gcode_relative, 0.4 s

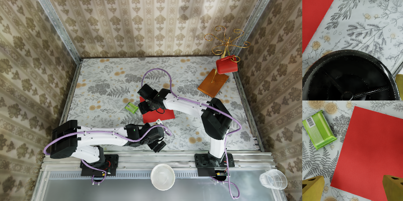R 285 40 95, 35 25 -90, 47 -88 -6, 70. L 113 -3 73, 32 -40 -86, -78 -63 0, 93. Camera -160 6 933, 50 2 -87, 0 -100 -2

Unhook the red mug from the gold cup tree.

T1 G91 G1 X3.0 Y-45.3 Z28.7 A6.2 B-4.3 C-15.1 S92.6
T2 G91 G1 X-0.3 Y-0.5 Z0.2
